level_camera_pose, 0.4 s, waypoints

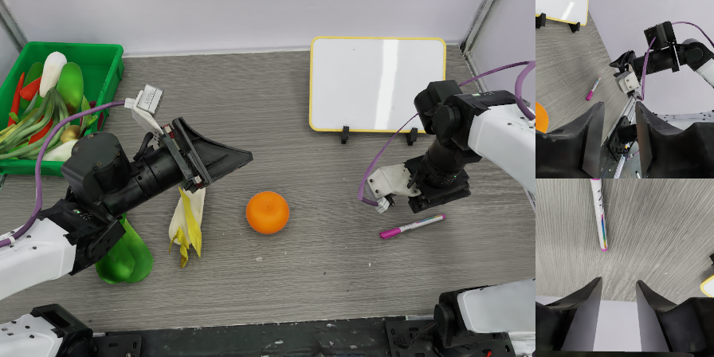R 303 628 376, 3 100 8, -30 -7 95, 35. L -49 486 353, 82 1 58, 30 -87 -40, 30. Camera 723, -1 84 54, 100 1 0
R576657344503600508470493595035 L488622338582501558530413460030

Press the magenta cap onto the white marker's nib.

R576656340503600499469501595035 L488622338581502558530413460030
